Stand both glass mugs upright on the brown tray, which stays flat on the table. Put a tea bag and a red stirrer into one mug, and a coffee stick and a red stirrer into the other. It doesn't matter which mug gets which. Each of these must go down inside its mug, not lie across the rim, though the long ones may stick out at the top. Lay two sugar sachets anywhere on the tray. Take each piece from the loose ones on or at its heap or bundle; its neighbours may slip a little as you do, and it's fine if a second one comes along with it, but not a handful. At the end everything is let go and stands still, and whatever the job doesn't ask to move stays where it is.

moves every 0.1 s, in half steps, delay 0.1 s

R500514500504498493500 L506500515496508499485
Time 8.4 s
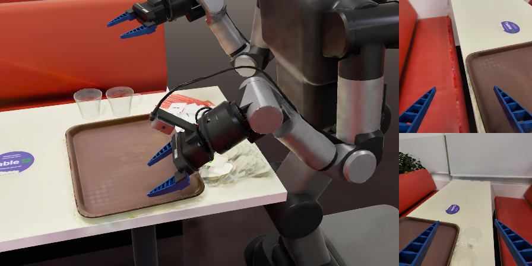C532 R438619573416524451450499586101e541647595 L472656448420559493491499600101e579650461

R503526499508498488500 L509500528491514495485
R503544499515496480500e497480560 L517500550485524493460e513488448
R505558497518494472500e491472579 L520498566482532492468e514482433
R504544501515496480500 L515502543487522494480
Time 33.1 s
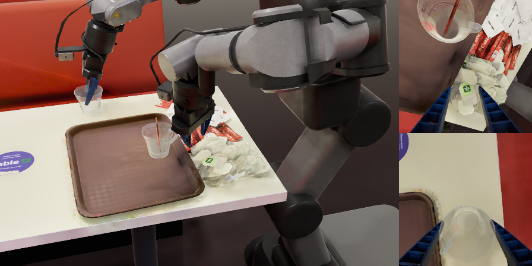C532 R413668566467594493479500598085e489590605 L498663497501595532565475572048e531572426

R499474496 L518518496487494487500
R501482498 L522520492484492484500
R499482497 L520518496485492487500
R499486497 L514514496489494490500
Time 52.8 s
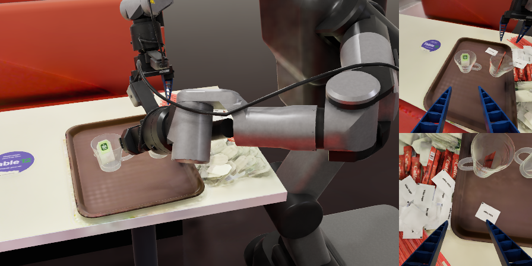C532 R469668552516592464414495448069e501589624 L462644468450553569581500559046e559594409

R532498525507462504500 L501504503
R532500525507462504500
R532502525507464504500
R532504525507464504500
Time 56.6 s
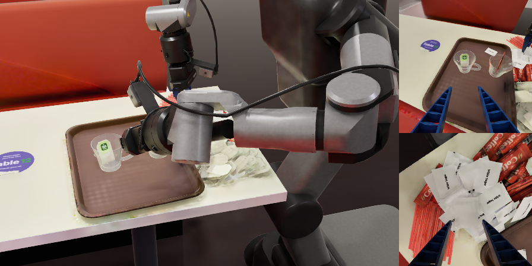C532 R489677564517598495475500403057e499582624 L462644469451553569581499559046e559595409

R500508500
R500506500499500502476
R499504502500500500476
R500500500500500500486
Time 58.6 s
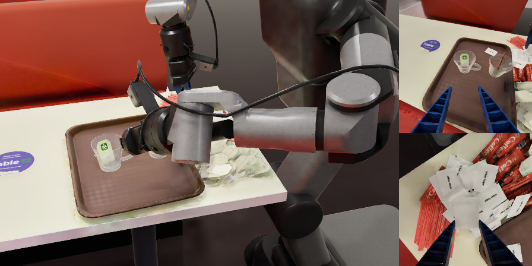C532 R489672564517598495475500403042e500580625 L462644469451553569581499559046e559595409

R498490499e499484497
R500488500e499482497
R498484499
R500486500
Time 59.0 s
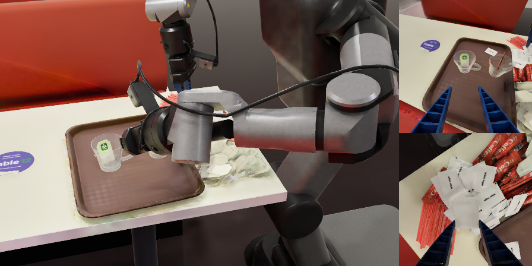C532 R489670564517598495475500403042e500577624 L462644469451553569581499559046e559595409

R500490500
R498494499
hold
hold
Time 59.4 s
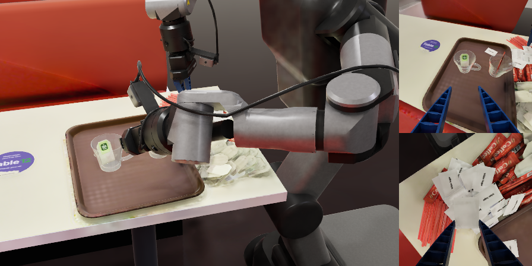C532 R489669564517598495475500403042e500577624 L462644469451553569581499559046e559595409

hold
R487498494500508500490
R477500488500518500490
R461500479498528499490
R453500472498536499490
R445500469498538499490
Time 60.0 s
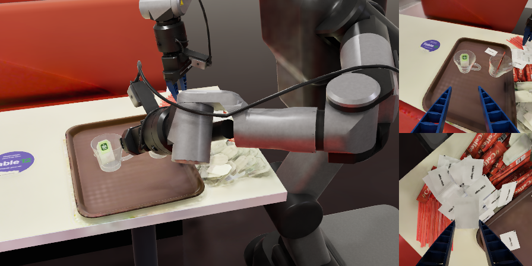C532 R483669561516598492457500410042e498578622 L462644469451553569581499559046e559595409

R445500469496538499490
R442502470498540499490
R443502468498538499490
R444502466498538499490
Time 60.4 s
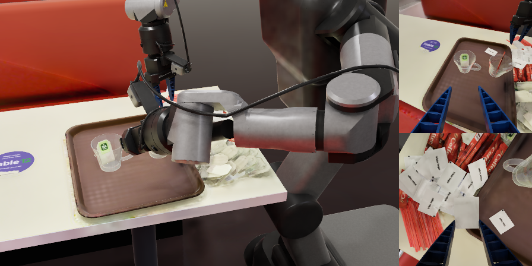C532 R471669555514598486434499425042e495580617 L462644469451553569581499559046e559595409

R443504468498538499490
R443506468496538499490
R441506468496540499490
R439506467498540499490
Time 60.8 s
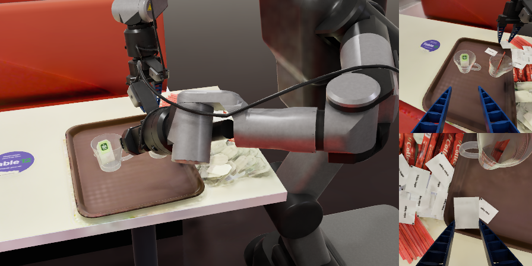C532 R460671549511598481415499447042e491583611 L462644469451553569581499559046e559595409

R438508465498538499490
R436510464498538499490
R436512464498538499490
R436512464498538499490
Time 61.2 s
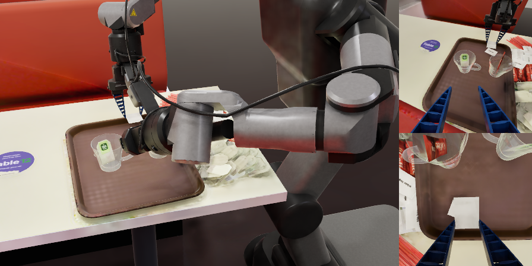C532 R447672542505597478404499472042e487586602 L462644469451553569581499559046e559595409

R435514466498538499490
R445518469498534499490
R456524475498528499490
R475534485498516499490
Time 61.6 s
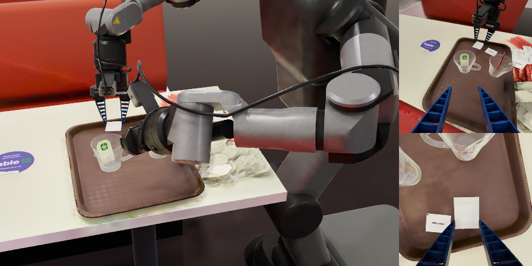C532 R437675536501597476400499494042e485590593 L462644469451553569581499559046e559595409

R491542495
R501538503
R501528503
R499514502503500499514
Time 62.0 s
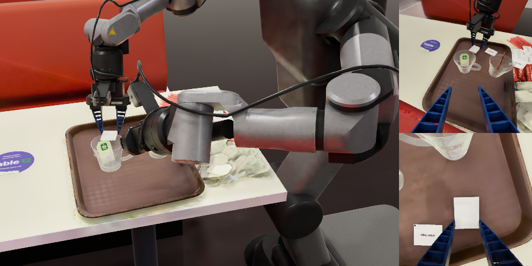C532 R435682535500597475400499499042e485593589 L462644469451553569581499559046e559595409

R501506503503500499514
R500500500500500500511
hold
R500492500
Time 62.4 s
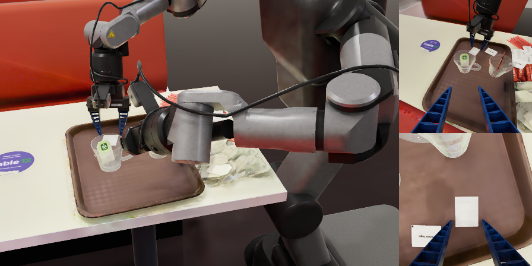C532 R435683535500597476400500499055e485594588 L462644469451553569581499559046e559595409

R500484500
R500464500
R501450498
R499450497e500484513
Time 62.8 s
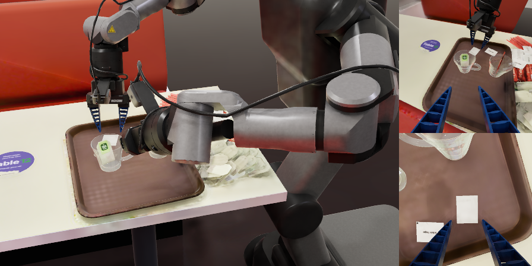C532 R435677535500597476400500499055e485592590 L462644469451553569581499559046e559595409

R499458497e499490508
R499480497
R500494500
hold
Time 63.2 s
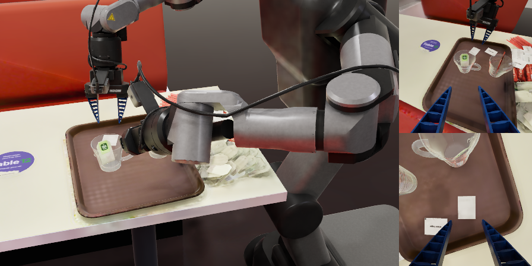C532 R435672535500597475400500499055e485590591 L462644469451553569581499559046e559595409

hold
hold
R516494516502492501500
R532488530503482503500
R546488545505474504511
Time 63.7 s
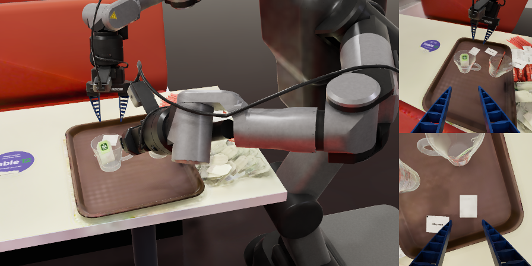C532 R438670538501597476400499493055e485588595 L462644469451553569581499559046e559595409

R553490549508472503511
R550492546508476503507
R551494544506474502500
R556496548506472502500
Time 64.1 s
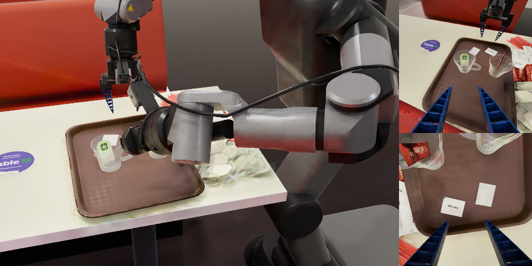C532 R447668546502598481404497474066e489584606 L462644469451553569581499559046e559595409

R550498546508476503500
R550502546508474503500
R556502548505472504500
R552504547506476502500
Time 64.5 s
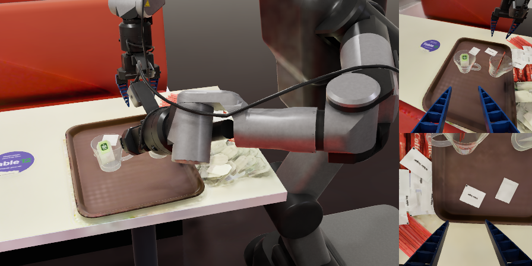C532 R458667555503599486410496456066e493581615 L462644469451553569581499559046e559595409

R552506547506474502500
R554508547508472503500
R552508545506476502500
R553510543506474502500
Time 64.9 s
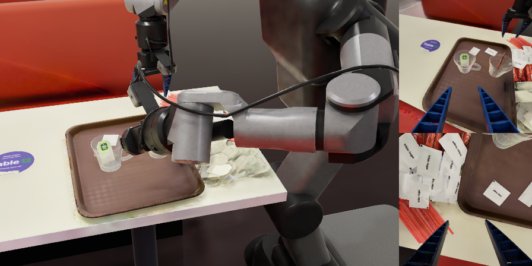C532 R468668564503599490420496440066e499578623 L462644469451553569581499559046e559595409

R554514547506472502500
R552514545506476502500
R551516544506478502500
R549516542506476502500
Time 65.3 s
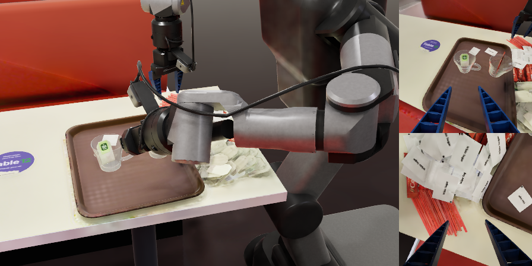C532 R476670572502600494431497428066e504575629 L462644469451553569581499559046e559595409

R544516538506480502500
R537512529504484501500
R530512523503488499500
R523510518503490499500
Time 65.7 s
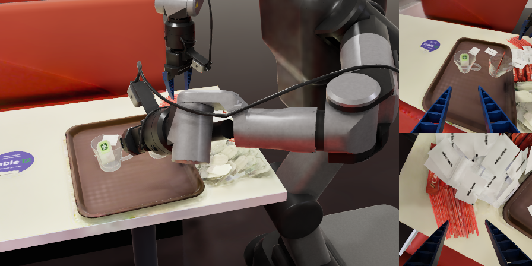C532 R484673579501600498442499418066e510573633 L462644469451553569581499559046e559595409

R518510515502492501500
R517508512502492501500
R515506511501494498500
R512506508500496500500
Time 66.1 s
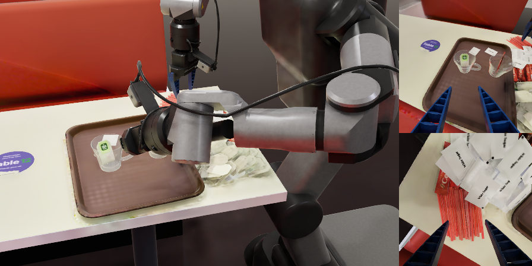C532 R487674582500600499447499415066e511572634 L462644469451553569581499559046e559595409

R512506508502496501500
R514506509
R512504508501496498500
R509504505
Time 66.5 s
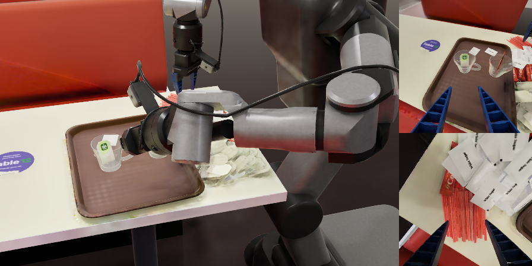C532 R488675583500600500449500414066e512572635 L462644469451553569581499559046e559595409

R506502502
R504502501
hold
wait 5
R502504501500500500460
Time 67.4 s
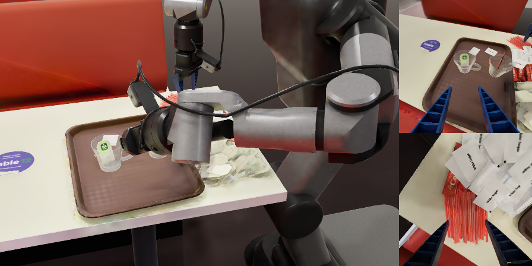C532 R489675583500600500450500414066e513572635 L462644469451553569581499559046e559595409

R501510503500500500460
R499512502500500500462
R499514504500502500481
R499514504502502501492
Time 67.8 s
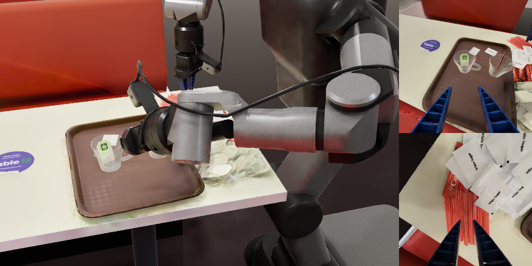C532 R489677584500600499450500414016e512572635 L462644469451553569581499559046e559595409

R501512504
R499512502
R497512501
R498514499
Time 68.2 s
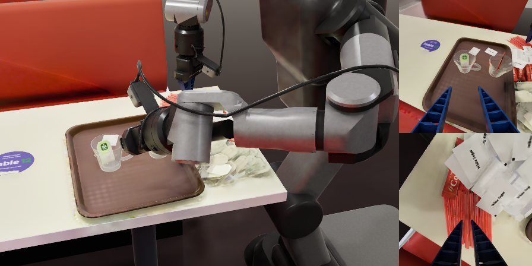C532 R489680584500600500449500414015e512574635 L462644469451553569581499559046e559595409

R500512500
R500512500
R497510501
R498508499
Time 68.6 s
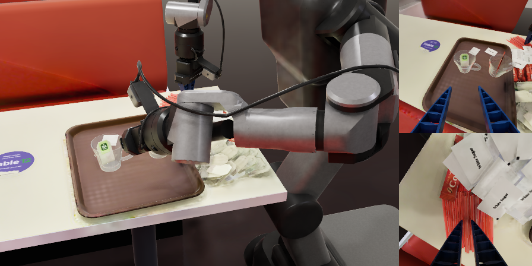C532 R489682584500600500449500414015e511575634 L462644469451553569581499559046e559595409

R498508499
R500500500
R500500500
R500498500
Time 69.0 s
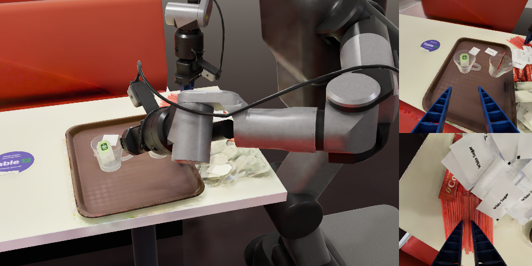C532 R489682584500600500449500414014e511575634 L462644469451553569581499559046e559595409

hold
R500500500500500500486
R500500500500500500486
R499500502500500500493
hold
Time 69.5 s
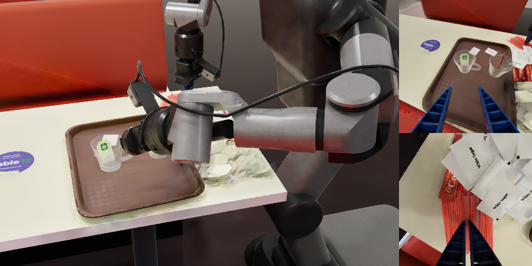C532 R489682584500600500449500414005e511575634 L462644469451553569581499559046e559595409

R499494502
R497486501
R496474499
R494468498
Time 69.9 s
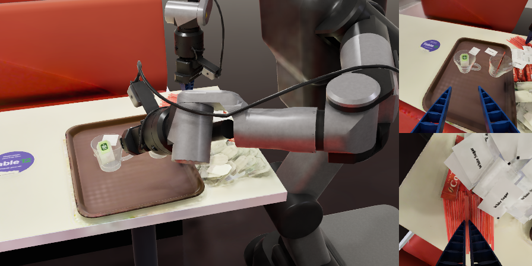C532 R489680585501600500449501414005e512573635 L462644469451553569581499559046e559595409

R494458498
R494452498
R494468498
R494488498
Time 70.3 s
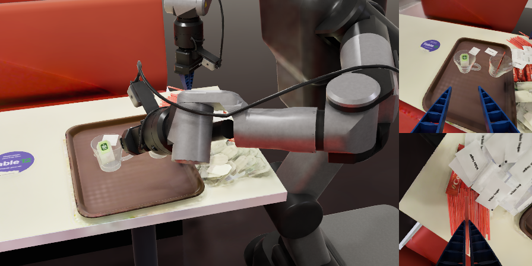C532 R489672585500600500449501414005e514570636 L462644469451553569581499559046e559595409

R499496497
R499498497
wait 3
R490486486494506498496
R481474475489510494496
R464460456484518492496
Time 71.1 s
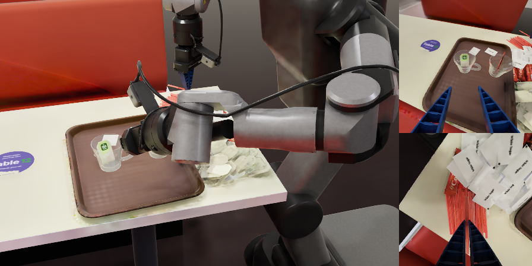C532 R488670582503600496446499416005e514569635 L462644469451553569581499559046e559595409

R456450443478526489496
R450446435474528489496
R450450435476528490496
R456458437478524491496
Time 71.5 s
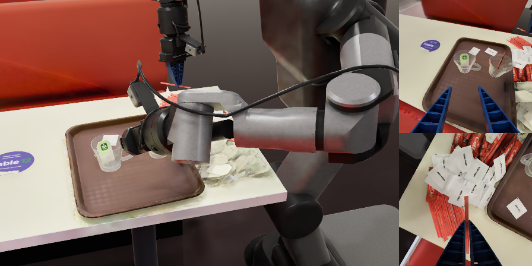C532 R480660569510597479431491428005e511569633 L462644469451553569581499559046e559595409

R461464441480522489496
R469474454484518491496
R470476452484518492496
R468474445482520492496
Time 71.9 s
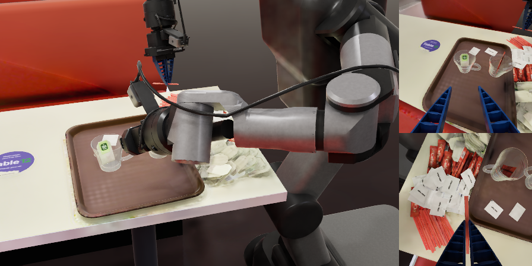C532 R474654558513593465421488440005e507571630 L462644469451553569581499559046e559595409

R470478450484518492496
R470480450484518491495
R469480441482520490495
R470482446484518492495e482528485
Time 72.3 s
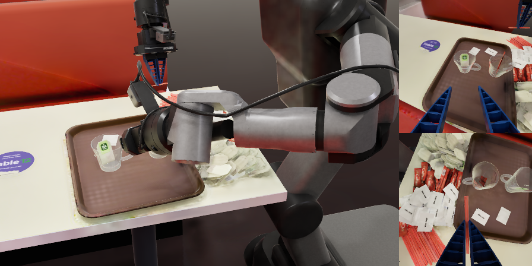C532 R468649547513587452413487453005e503574627 L462644469451553569581499559046e559595409

R472484446484518491495e482530484
R471488442483520488495
R472488444484518491495
R472490444484518491495
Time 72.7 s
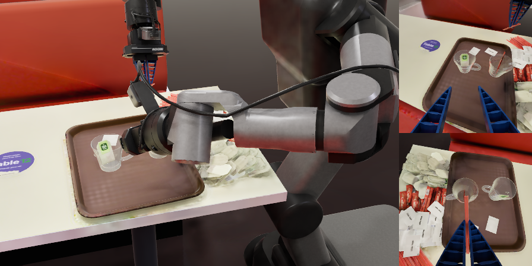C532 R462646536511580441407488466005e499578624 L462644469451553569581499559046e559595409

R470490437482520490495
R472492440484518491495
R473494441484516491495
R471494435482518490495
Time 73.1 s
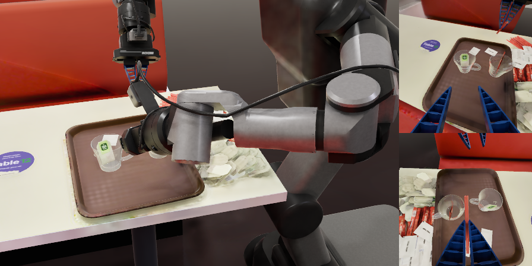C532 R456644523508571431403491479005e496583619 L462644469451553569581499559046e559595409

R472494438484518491495
R473496441484518491495
R471494435482520490495e489538471
R472496438484518491495e489540471
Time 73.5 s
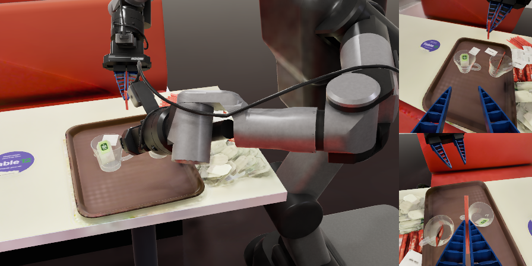C532 R450642510502562422400496494005e493588613 L462644469451553569581499559046e559595409

R474496439482518490495
R470494437483520488495
R473496441485518489495
R473506442484518491495
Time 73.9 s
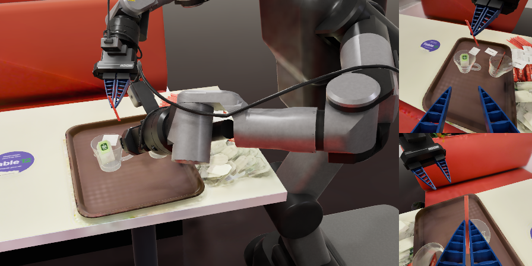C532 R446641499497553416400502505005e491594608 L462644469451553569581499559046e559595409

R473514442484518491495
R484540465492510493495
R494556485
R498566499
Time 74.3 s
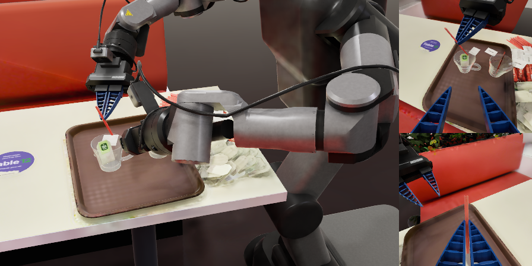C532 R441646489491547412401507514005e490601601 L462644469451553569581499559046e559595409

R500566500
R499562502e515550486
R501558503e515546486
R499548502
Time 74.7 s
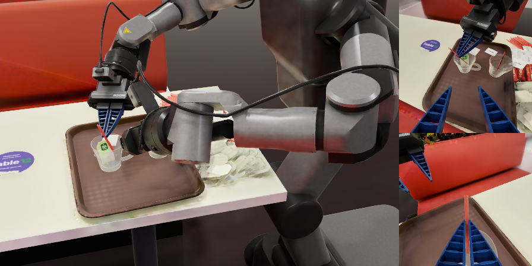C532 R441656489491547412401507514005e492608598 L462644469451553569581499559046e559595409

R501542503
R499522502499502497521
R501510503499502497521
R499502502500500500516
